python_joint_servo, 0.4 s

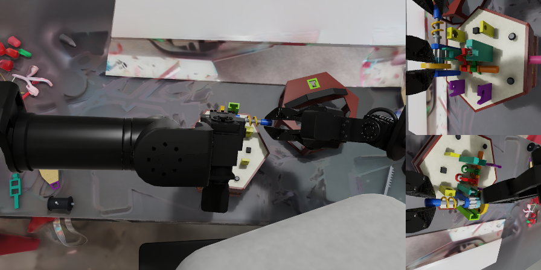R joints -48 -69 73 -127 -26 29 19, 411 -106 186, 37 59 -72, 92 -15 35, 14. L joints -79 33 -102 -120 -54 0 -77, 416 3 205, 49 -7 -87, 15 99 0, 9. Camera 151 56 914, 31 -2 -95, -5 -100 0
right.servo_j([-0.843, -1.200, 1.275, -2.217, -0.455, 0.499, 0.328])
right.gripper.move(0.014)
left.servo_j([-1.376, 0.579, -1.787, -2.094, -0.934, -0.001, -1.347])
left.gripper.move(0.009)

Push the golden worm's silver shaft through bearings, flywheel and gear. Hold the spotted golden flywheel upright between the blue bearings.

right.servo_j([-0.845, -1.184, 1.275, -2.219, -0.456, 0.516, 0.323])
right.gripper.move(0.000)
left.gripper.move(0.000)
